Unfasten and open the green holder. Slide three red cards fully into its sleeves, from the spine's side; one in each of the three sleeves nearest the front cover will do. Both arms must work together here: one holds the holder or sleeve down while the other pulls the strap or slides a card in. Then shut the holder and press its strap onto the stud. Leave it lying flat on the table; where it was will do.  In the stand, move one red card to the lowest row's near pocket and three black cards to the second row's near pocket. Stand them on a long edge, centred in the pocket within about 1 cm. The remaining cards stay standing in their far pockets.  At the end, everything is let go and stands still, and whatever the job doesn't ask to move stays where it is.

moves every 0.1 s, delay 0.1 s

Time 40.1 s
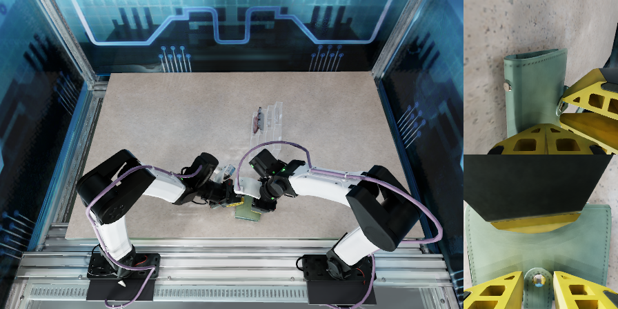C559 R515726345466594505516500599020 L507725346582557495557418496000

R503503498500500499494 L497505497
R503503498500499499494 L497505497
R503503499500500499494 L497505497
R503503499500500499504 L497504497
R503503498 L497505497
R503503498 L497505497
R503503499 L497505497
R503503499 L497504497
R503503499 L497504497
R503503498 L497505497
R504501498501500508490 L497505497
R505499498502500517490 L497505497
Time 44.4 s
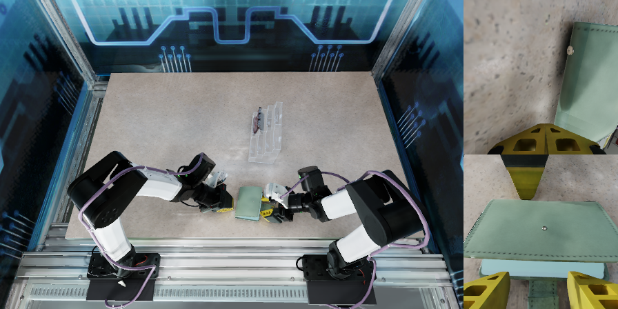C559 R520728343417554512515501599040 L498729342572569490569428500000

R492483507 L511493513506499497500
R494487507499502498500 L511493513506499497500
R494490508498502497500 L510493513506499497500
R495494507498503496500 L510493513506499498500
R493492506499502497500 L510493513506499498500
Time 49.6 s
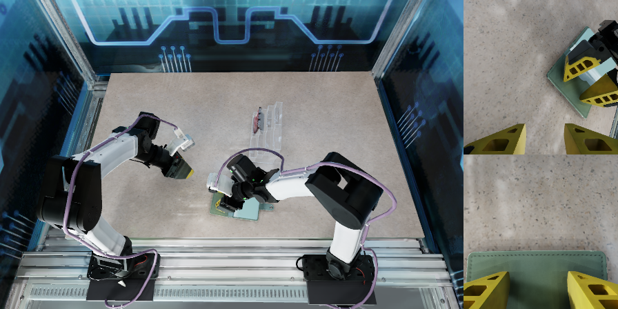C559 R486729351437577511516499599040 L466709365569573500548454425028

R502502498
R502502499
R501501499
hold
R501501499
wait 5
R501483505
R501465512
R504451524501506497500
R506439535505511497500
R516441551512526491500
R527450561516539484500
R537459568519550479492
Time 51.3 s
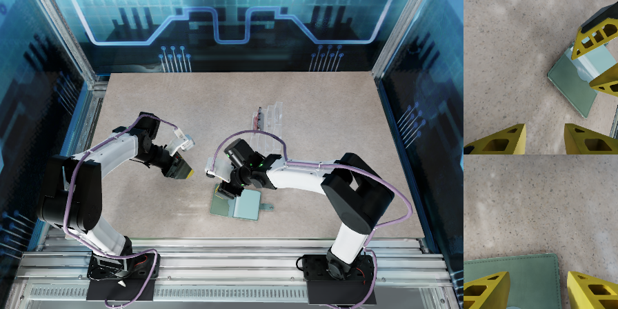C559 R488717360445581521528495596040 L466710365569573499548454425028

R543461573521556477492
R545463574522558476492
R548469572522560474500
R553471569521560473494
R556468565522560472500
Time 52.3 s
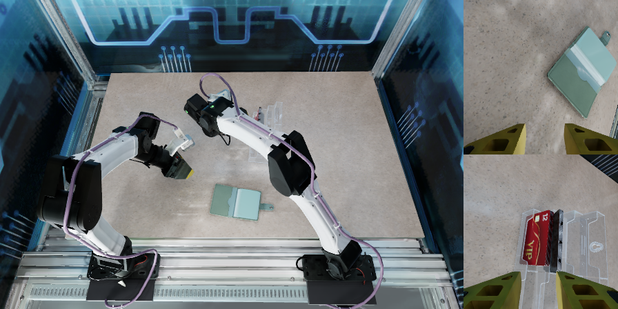C559 R506702411545564563581441502024 L466710365569573499548454425028

R531503532504505492500
R518499525504502494500
R508495518504500496500
R503489512505500497500
R503486511506500497500
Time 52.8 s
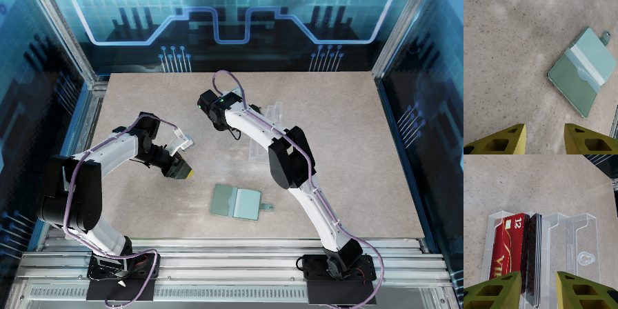C559 R518707418556560557575434496024 L466710365569573499548454425028

R503487510505500497500
R503488509505501497500
R502490507504501498500
R503495504502501498500
R504500501
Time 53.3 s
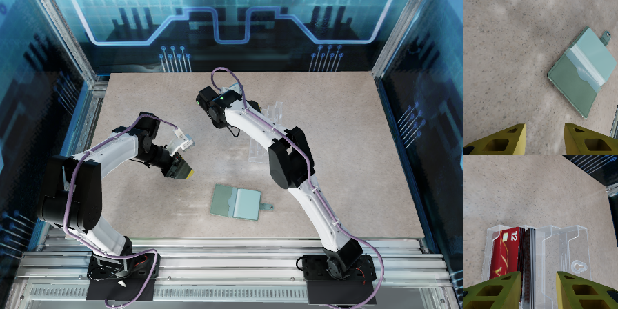C559 R517704420556557560575434493024 L466710365569573499548454425028

R503501500
R503501500
R503500500
hold
hold
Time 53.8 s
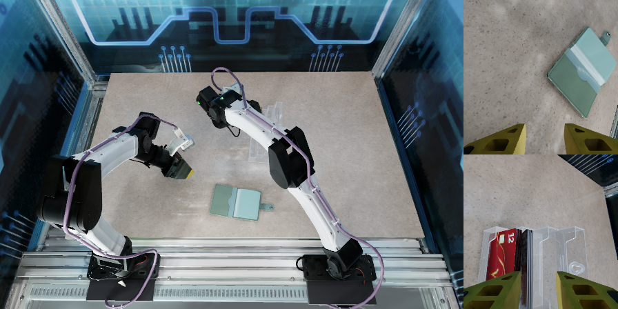C559 R518704421557556560574433493024 L466710365569573499548454425028

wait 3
R502509499
R505518499
R509524498499501499500
R511521500
R511506503503501503500
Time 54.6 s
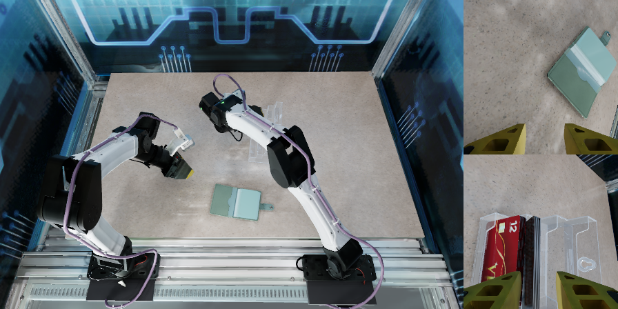C559 R521711419560557557571430496024 L466710365569573499548454425028

R512497502504501504500
R512487503505500505500
R514485501504500505500
R514485501504500505500
R513486501504500505500
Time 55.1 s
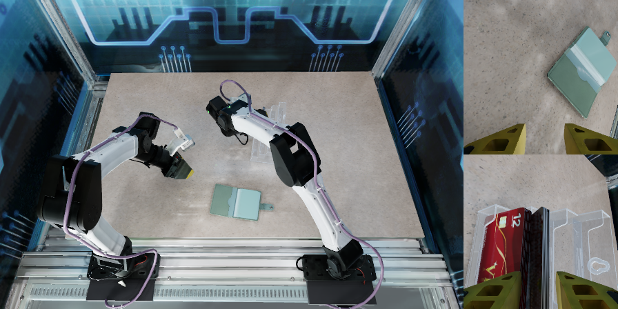C559 R526714419561555556570429494024 L466710365569573499548454425028

R506481502504500510500
R499476502505500516500
R495479503505499520500
R492483503506499522500
R491488503505499518500
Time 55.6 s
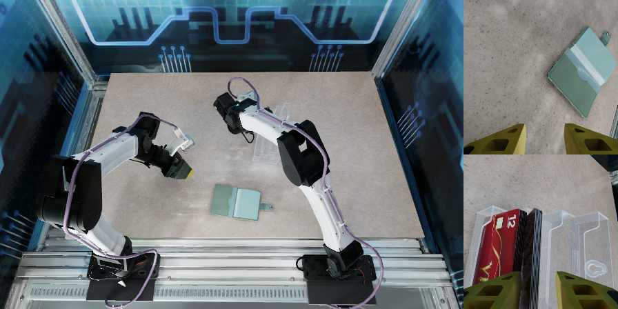C559 R530713419559559556574433494024 L466710365569573499548454425028

R490493503505499514500
R491493502504499511500
R493491501504499509500
R493488501504499508500
R494488501504500508500
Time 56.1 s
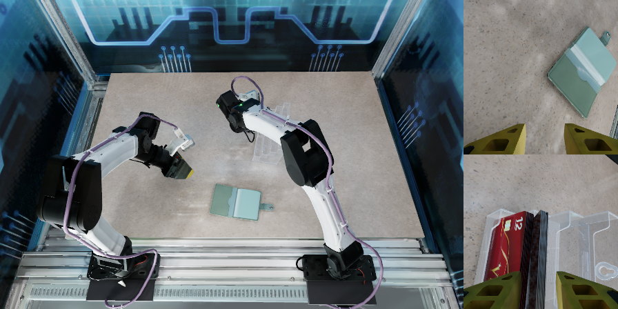C559 R529714420553563557580440493024 L466710365569573499548454425028

R495487501504500507500
R495487501504500507500
R496487501504500506500
R496488501504500505500
R497492501503500504500
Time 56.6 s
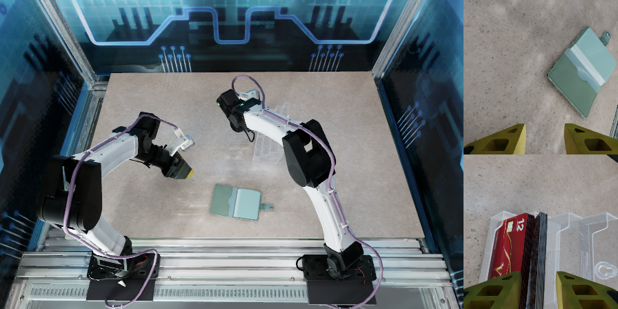C559 R528712420550564558582443493024 L466710365569573499548454425028

hold
R500503500
R500503499
R500503500
R501502500
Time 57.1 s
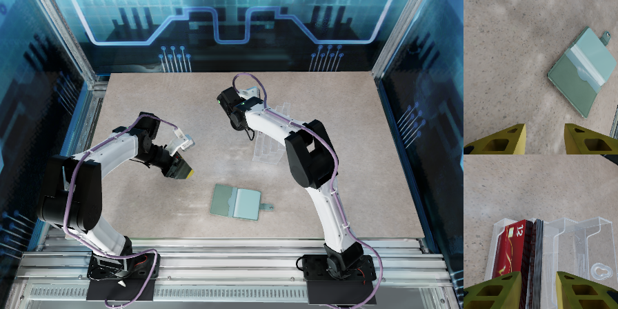C559 R527710420548565560584446491024 L466710365569573499548454425028

R501502500
R501502500
R501502500
R500502500
R500502500
R500502500
R500502500
hold
R501502500
R501502500
R501502500
R502506501500502499500
R503511502500505499500
R504515503500507499500
R504519504499508499500
R505515502498506498500
R506510499498504497500
R502511497497502497500
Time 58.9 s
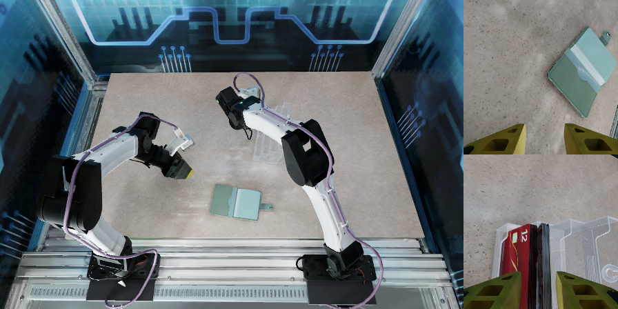C559 R527712422549564559585449485024 L466710365569573499548454425028

R498511497497500496500
R495511497497499496500
R492511496497497496500
R490511497497497496500
R488511497496496496500
R487511496496496496500
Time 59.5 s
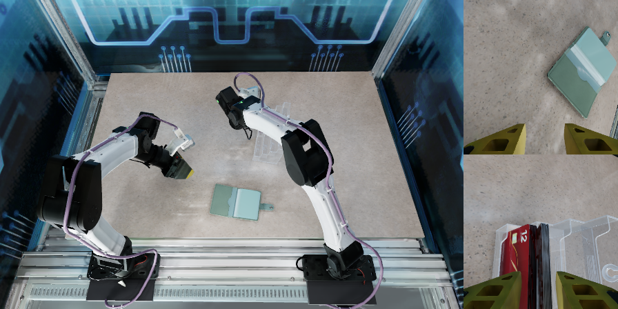C559 R527712422549564559585449484024 L466710365569573499548454425028

R485511496496495496500
R484511495496495496500
R484511495496495496500
R487511496496495496500
R490511496496496496500
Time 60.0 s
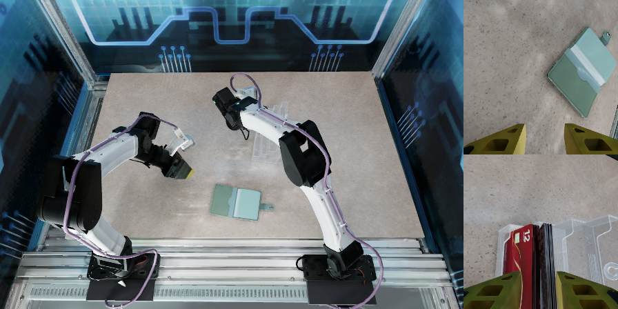C559 R524712422548564560585449486024 L466710365569573499548454425028

R492511496496496496500
R492511496496497496500
R493511496496497496500
R493511496496497497500
R495510495496498498500
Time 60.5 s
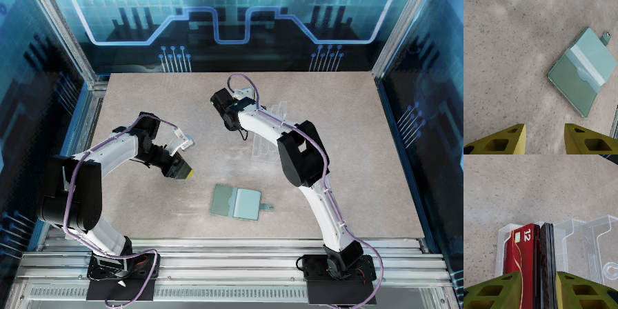C559 R522713423549563561584447487024 L466710365569573499548454425028

R497510495496499499500
R497510496496499500500
R497509496496499501500
R497509496497499501500
R498509496497499501500
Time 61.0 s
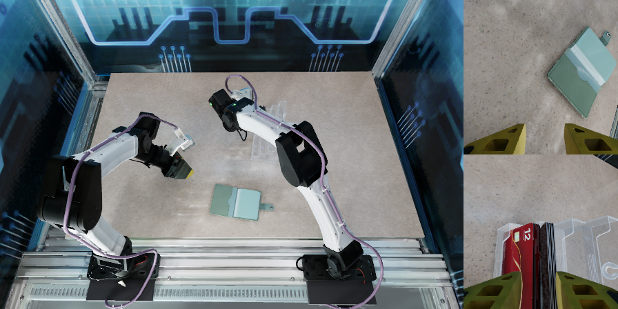C559 R522713423550562561583445488024 L466710365569573499548454425028

R498503496497499501500
R498498496497499501500
R502497496496500492500
R507497497495501482500
R508497498497501484500
R510497497498501488500
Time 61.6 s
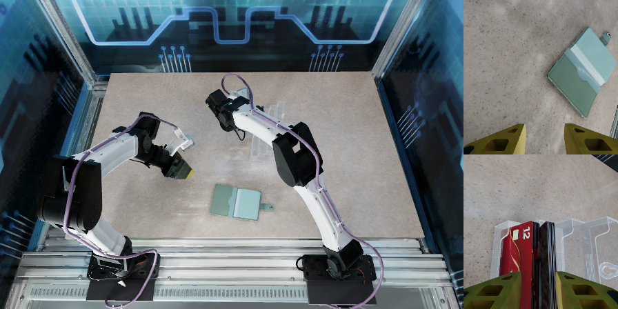C559 R521713422554560559579439491024 L466710365569573499548454425028

R514496496499501494500
R517496497499501495500
R520496497499501496500
R523495497499502497500
R523494497
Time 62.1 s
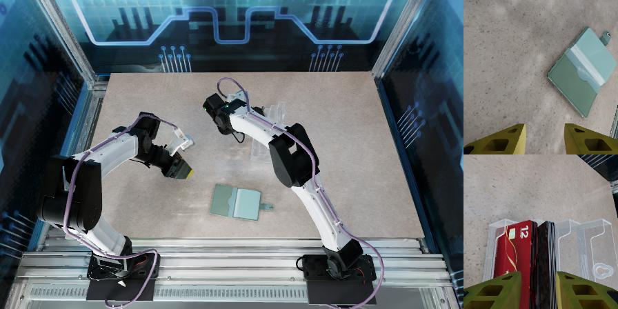C559 R522713421558556560573432492024 L466710365569573499548454425028

R524494498
R522494499
R521494501499503502500
R519494502500503502500
R518494502500503502500
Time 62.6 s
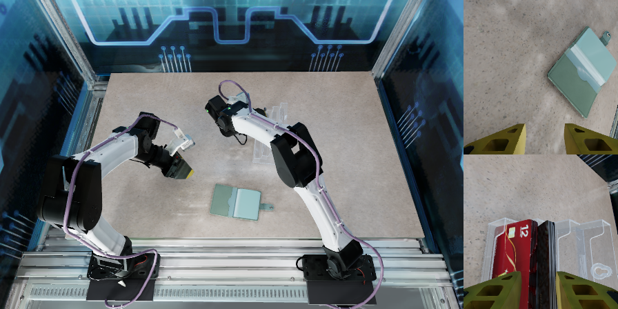C559 R523713420558555560572431494024 L466710365569573499548454425028

R518494502500503502500
R518494502500504503500
R518494502500504503500
R518494502500504503500
R515496502500504502500
R512498501500504502500
R509500501500504502500
R506502501500504503500
R504504501500503502500
R501506501500503502500
